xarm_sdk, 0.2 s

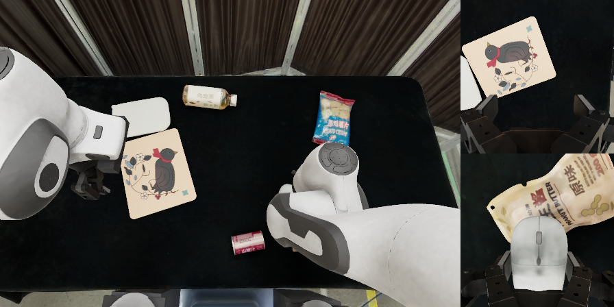R 341 -196 73, 1 0 -100, -89 45 -1, 57. L 332 249 312, 2 2 -100, -100 2 -2, 85. Camera 159 -11 857, 37 1 -93, 4 -100 0
right.set_servo_cartesian([341.1, -196.2, 73.4, -179.6, 0.0, -116.5])
right.set_gripper_position(575)
left.set_servo_cartesian([331.9, 249.3, 312.3, -179.1, 0.9, -91.0])
left.set_gripper_position(849)

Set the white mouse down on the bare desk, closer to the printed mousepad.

right.set_servo_cartesian([343.3, -131.3, 73.5, -179.9, -0.2, -113.5])
right.set_gripper_position(176)
